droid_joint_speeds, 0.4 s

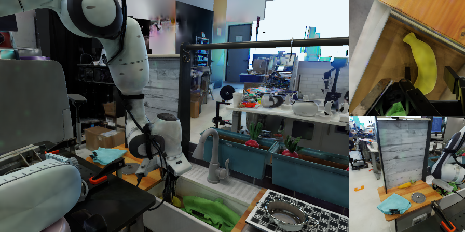R joints -16 71 4 -99 20 176 27, 566 -127 -66, 12 6 -99, 87 48 13, 48. Camera 23 -598 459, 74 62 -26, 64 -77 0

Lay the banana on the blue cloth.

[0.00, 0.00, 0.00, 0.00, 0.00, 0.00, 0.00, 0.43]
